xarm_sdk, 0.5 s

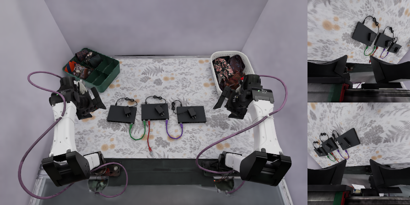R 231 -296 182, 41 16 -90, -37 -87 -32, 80. L 233 311 186, 44 -15 -88, 35 -88 33, 80. Camera -188 19 950, 52 2 -85, 0 -100 -2
right.set_servo_cartesian([231.4, -296.4, 182.3, -160.2, -17.6, -29.3])
right.set_gripper_position(730)
left.set_servo_cartesian([232.6, 311.2, 186.3, 159.6, -19.5, 29.0])
left.set_gripper_position(736)

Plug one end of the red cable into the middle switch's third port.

right.set_servo_cartesian([232.6, -291.0, 186.2, -157.7, -17.6, -28.6])
right.set_gripper_position(732)
left.set_servo_cartesian([232.6, 311.2, 186.3, 159.6, -19.6, 29.0])
left.set_gripper_position(738)
